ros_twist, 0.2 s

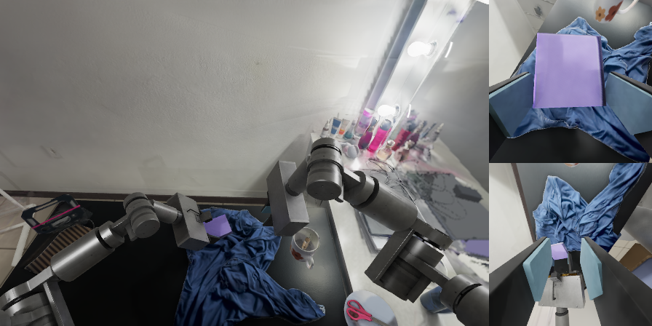R 407 -76 274, 12 26 -96, -99 -6 -14, 30. L 446 97 135, 22 -50 -84, -92 -39 -1, 72. Base. Camera 78 -1 821, 69 -2 -72, -1 -100 1

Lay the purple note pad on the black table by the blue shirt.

right_twist: {linear: {x: 0.000, y: 0.000, z: 0.000}, angular: {x: 0.00, y: 0.00, z: 0.00}}
right_gripper: {position: 0.030}
left_twist: {linear: {x: 0.075, y: 0.613, z: -0.220}, angular: {x: 0.00, y: 0.23, z: 1.46}}
left_gripper: {position: 0.032}
cmd_vel: {linear: {x: 0.000, y: 0.000}, angular: {z: 0.00}}
